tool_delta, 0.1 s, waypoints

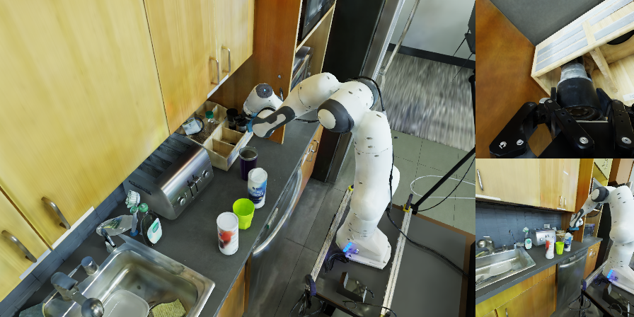R 26 1027 1264, -24 84 49, -90 0 -44, 57. Camera 1282, 0 72 70, 100 0 0

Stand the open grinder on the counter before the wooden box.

R498501504499498499459
